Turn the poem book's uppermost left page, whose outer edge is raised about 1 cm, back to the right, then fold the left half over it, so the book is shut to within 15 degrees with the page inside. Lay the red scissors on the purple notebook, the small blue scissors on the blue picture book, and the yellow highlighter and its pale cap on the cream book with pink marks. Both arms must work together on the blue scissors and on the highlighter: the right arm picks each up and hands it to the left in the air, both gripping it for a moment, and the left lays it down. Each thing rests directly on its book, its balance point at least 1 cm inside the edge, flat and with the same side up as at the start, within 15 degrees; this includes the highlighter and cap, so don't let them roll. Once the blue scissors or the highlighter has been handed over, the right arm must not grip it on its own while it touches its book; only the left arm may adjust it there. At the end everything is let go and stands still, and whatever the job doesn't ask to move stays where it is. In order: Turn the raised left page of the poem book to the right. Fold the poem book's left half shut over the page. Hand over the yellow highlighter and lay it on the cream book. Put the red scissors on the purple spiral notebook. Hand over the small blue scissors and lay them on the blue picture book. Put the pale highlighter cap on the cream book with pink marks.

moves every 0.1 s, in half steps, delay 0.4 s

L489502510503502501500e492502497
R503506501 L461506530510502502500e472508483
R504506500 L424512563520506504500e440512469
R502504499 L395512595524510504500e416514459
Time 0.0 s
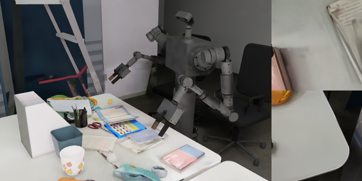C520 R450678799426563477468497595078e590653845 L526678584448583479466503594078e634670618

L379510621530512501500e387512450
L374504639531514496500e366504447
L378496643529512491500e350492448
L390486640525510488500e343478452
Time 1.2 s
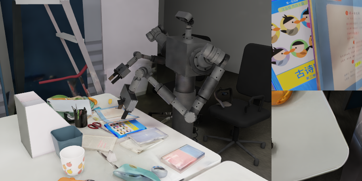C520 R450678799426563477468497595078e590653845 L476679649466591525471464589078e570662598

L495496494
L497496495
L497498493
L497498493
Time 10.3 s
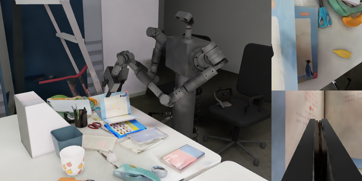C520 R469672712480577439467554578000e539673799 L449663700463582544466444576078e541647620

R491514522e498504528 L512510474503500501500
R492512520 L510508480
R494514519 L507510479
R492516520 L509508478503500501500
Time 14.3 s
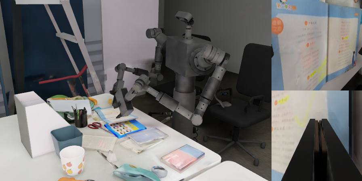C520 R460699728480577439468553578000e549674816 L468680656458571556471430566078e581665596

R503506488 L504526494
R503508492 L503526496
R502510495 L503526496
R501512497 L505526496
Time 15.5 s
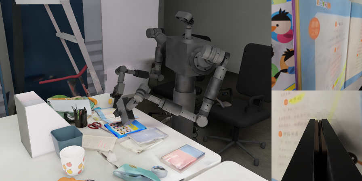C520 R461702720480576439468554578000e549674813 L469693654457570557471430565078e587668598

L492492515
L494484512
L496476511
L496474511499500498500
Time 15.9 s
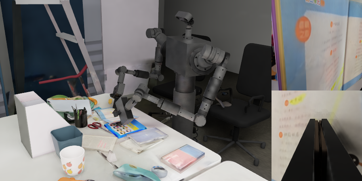C520 R461702720480576438468554578000e550674813 L468694658457570557471430565078e586668600

L494474510
L492472511498500501500
L494472512
L496474511497502499500
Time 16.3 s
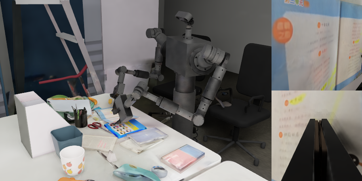C520 R461702720480576438468554578000e550674813 L467691660457571557470430565078e583667600

L494476512
L493476512
L497484508
L497486508
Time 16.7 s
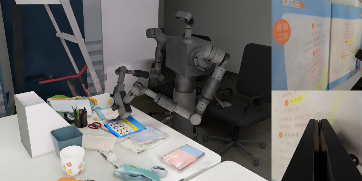C520 R461702720480576438468554578000e550674813 L466685662458572555470431566078e579666600

L495484509
L494484510498500501500
L494486512
L496486511
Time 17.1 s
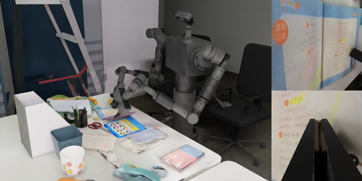C520 R461702720480576438468554578000e550674813 L465682663459572555470432567078e576665601

L497486508
L496490506499500498500
L496492506
L496492506
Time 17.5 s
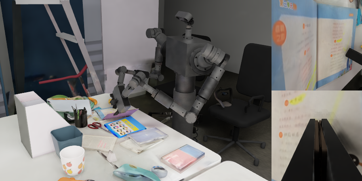C520 R461702720480576438468554578000e550674813 L464679665458573554470432567078e573664601

L496492506
L496494506
L498494505
L498494505
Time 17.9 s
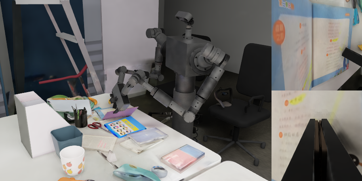C520 R461702720480576438468554578000e550674813 L463676667459573554470433568078e571664602

L498494505
L498496505
L498496505
L497496504498500501500
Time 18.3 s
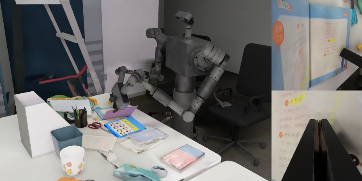C520 R461702720480576438468554578000e550674813 L463675668459573554470433568078e570663602

L499496503
L500494504
L498496505
L497496504
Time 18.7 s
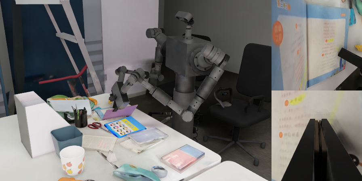C520 R461702720480576438468554578000e550674813 L462674669459573554470433568078e569663602

L499496503
L499496503
L497496504
L499496503
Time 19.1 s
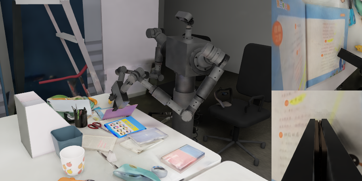C520 R461702720480576438468554578000e550674813 L462674669459574554470433568078e568663603

hold
hold
hold
hold
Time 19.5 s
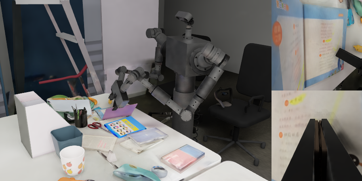C520 R461702720480576438468554578000e550674813 L462673670459574554470433568078e567662603

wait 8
L497494508
L493486517497500499500
L490482520
L490480520
L490482520
L490484520
L491484522497500499500
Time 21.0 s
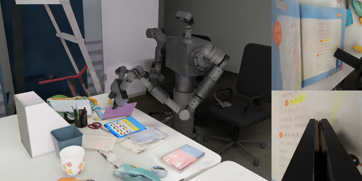C520 R461702720480576438468554578000e550674813 L461671672459574553469434569078e565661604

L489486523
L490486525
L489488523
L489488523
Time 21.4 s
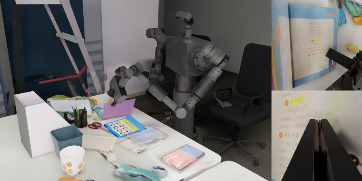C520 R461702720480576438468554578000e550674813 L459668676459575553469435569078e561659606

L490488525
L490490525497500499500
L488492526
L488492526
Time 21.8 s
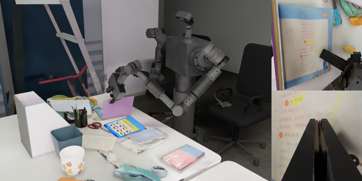C520 R461702720480576438468554578000e550674813 L457665681459575552469435570078e556657609

L488496526
L488498526
L490500525
L490502525
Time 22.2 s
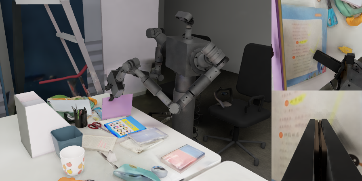C520 R461702720480576438468554578000e550674813 L454664686460576551468436570078e552655612

L488504526497500499500
L489504528
L490502525
L490506525
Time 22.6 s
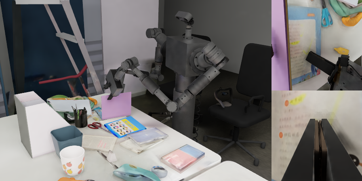C520 R461702720480576438468554578000e550674813 L452664691460576551469436570078e550654615

L490508525
R501502502 L490508525
R499502503 L491508522
R495498513 L493506517
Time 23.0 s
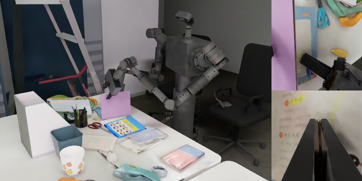C520 R461702720480576438468554578000e550674813 L450665697460577550468437571078e547652618

R493492521 L494506514
R492490524 L494506514
R489488523 L495506513
R491488522 L495506513
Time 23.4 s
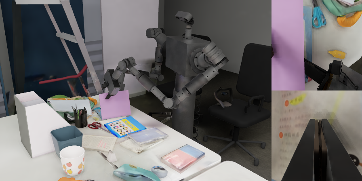C520 R461702720480576438468554577000e549674813 L448666701460577550468437571078e546651621

R492488524 L494508514503500501500
R490488525 L493508512
R489490523 L494508512
R490488520 L496508511
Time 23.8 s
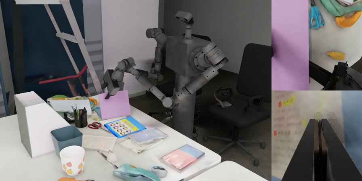C520 R460701725480577439468554578000e548674814 L447668704460577550468437571078e545651622

R491488522 L496510511
R490488525 L495510513503500501500
R491488522 L494508512
R492490520499500498500 L496510511
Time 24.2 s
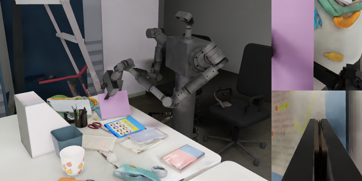C520 R458698730481577439468554578000e547674817 L446669707460576551468436570078e545651624

R492492520 L496510511
R492494520503514496500 L494514514503502501500
R494496516507528492500 L493518517
R497498512508532489500 L493520517e498498496
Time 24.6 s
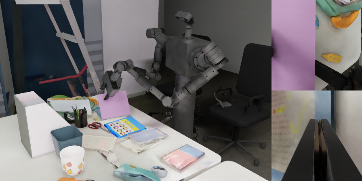C520 R456696734481577439468554578000e545674818 L444671709459575552468435569078e545651625

R496498511506530490500 L493520517501500502500e497498495
R496498511506530490500 L494522514
R497498512509530491500 L494522514503500501500
R496498511509530491500 L495522513
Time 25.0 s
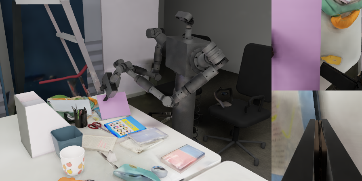C520 R454695739476580444482553583000e546674817 L443674713459574553469434569078e546651626

R496498511506532490500 L494524512503500501500
R498498510506530490500 L496524511
R498498510507530492500 L496526511503500501500
R496498511507530492500 L496526511e501500493
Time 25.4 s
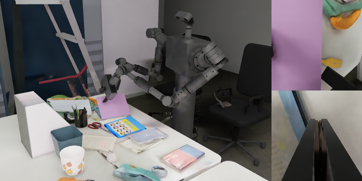C520 R453695742470584455506548587000e548674811 L442678716458573554470433568078e545651627

R496498511508530489500e477500485 L497526508e499500489
R496498511508532489500e470500488 L497526504
R495498513507530492500 L497528504
R497498512507530492500 L499526503
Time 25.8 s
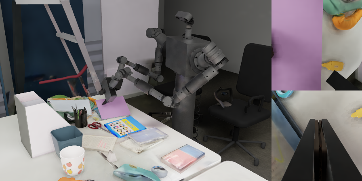C520 R453695744467588467529543585000e548673804 L441684719458572556471431567078e547652628

R498498510508530489500 L499526503
R496498511508530489500e464498484 L499522503
R496498511506532490500e460498491 L501516502e501500488
R495496513507530492500 L500514500e499498485
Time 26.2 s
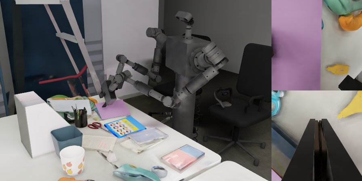C520 R452694747467592480552536578000e543673800 L440689719458572556470431566078e547652628

R496496511509530491500 L499514498
R496496511508530489500 L499506498
R497494512506530490500e461492483
R495492513507528492540e461494492 L501490497
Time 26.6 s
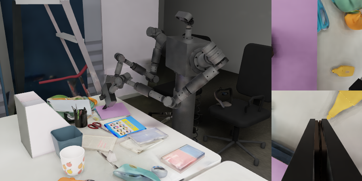C520 R452694749472596491572527564000e537672795 L440693720458572556471431566078e547652628

R494490514507524492540 L502484495
R496492511504520494537 L502484495
R497490512505524493514 L502480495
R497488517507528492500 L502476495
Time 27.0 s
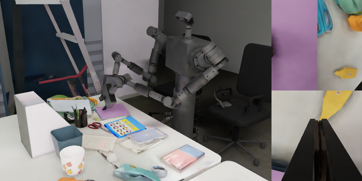C520 R452694752478598503586518547007e531670790 L440694720458572556471431567078e547652627

R494484516507530492500e458486487 L504474494e496494482
R495484518508532489500e456486488 L504474494e495494480
R494482519508530489500 L501474493
R494484516506530490500 L501474493
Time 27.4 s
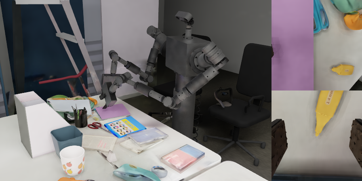C520 R451692755485598510594511531052e525668787 L441691719458572555471432567078e547652626

R495492509505518496500 L500484496
R497496504 L499496498
hold
hold
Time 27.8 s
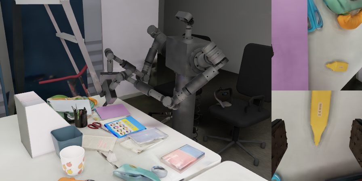C520 R451689759496598518600502509052e518666784 L442685718458572555470432567078e545651623

hold
R499528521e510512522
R497576563e531530560
R502586577499502498500e538532570
R504546545e523516538
R501510511
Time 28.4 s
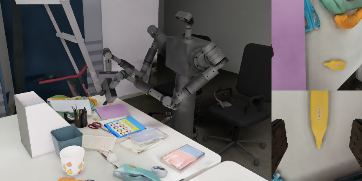C520 R450689760498598519600501504052e516665784 L442684717458572556471431567078e545650623

hold
hold
hold
R499514498e508502503
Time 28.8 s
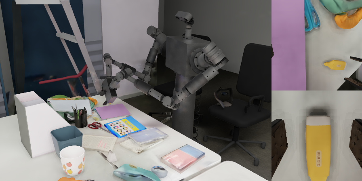C520 R450701771500598519600500502052e521669793 L442684717458572556471431567078e545650623

R499540498494500501500e521506507
R500544500491500500500e526506507
R503524501e512504503
R502506499
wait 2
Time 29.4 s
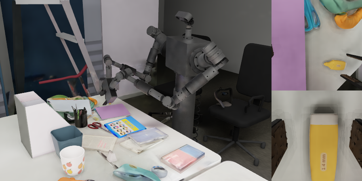C520 R449705771498599517600501503052e523670794 L442684717458572556471431567078e545650623

hold
R500504500 L506498490496506506495
R500508500 L514498482490512512495
R500508500 L515498475486512513490
R501506502 L517498476486512513490
L517500476486514513490
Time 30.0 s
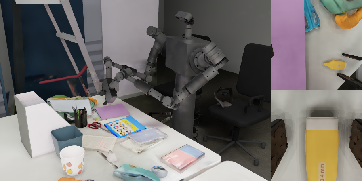C520 R449707771499599516600501503052e525670794 L442683717458572556472431567077e545651622

L515500475486514513490
R500500500502500499495 L515500475488514512490
R500500500502500499495 L515500477487512511490
R500500500500500500490 L515500477486512511491
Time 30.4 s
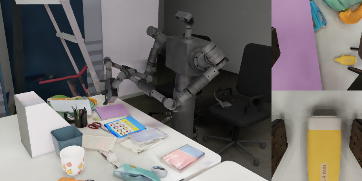C520 R449708771498599515600501503052e525670794 L445683713456572553485436575064e547651617

R500500500500500500490 L515498477486514513494
R498502501501500502490 L515500475486514513500
R498502501501500502490 L515500475486514513500
R498500501500500500490 L515498477486514513500
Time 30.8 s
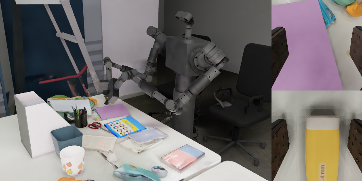C520 R450708771499599516600500503047e525670794 L448682708455573551499442582050e549652612

R497500499498502501490 L515498477488512512500
R497502499498502501490 L515500477488512512500
R498502501500500500490 L516500474486514511500
R498492501500500500490 L515498477486514511500
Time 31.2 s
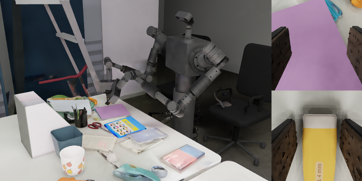C520 R450708771499599516600500504034e525670794 L451682703453573548513452586046e551652606

R500486500500500500495 L515498477486514513500
R500482500500500500495 L515500475486514513500
R499480498500500500495 L515500475486512513500
R501480497500500500505 L515498477486512513500
